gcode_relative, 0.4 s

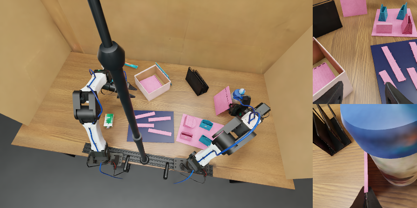R 353 -482 137, 76 22 -61, 2 -95 -32, 2. L 367 114 182, -2 -92 -39, -99 6 -10, 45. Camera -126 -47 1003, 46 2 -89, 8 -100 1

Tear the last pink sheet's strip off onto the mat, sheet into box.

T1 G91 G1 X4.6 Y9.8 Z22.2 A-2.7 B-2.2 C1.9 S0.0
T2 G91 G1 X0.0 Y0.0 Z0.0 A0.0 B0.0 C0.0 S45.0
